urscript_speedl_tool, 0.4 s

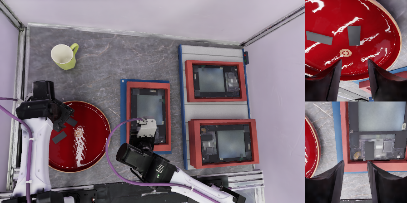R 124 758 -47, 1 82 57, 100 -1 0, 39. L -159 817 27, -3 100 1, 54 0 84, 44. Camera 900, 23 96 13, 97 -23 0

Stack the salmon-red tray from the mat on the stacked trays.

speedl(in_tool([0.036, -0.026, 0.066, -0.02, 0.15, -0.02]), a=5) # right
rq_move(117) # right
speedl(in_tool([-0.001, -0.001, -0.002, 0.01, -0.01, 0.00]), a=5) # left
rq_move(120) # left
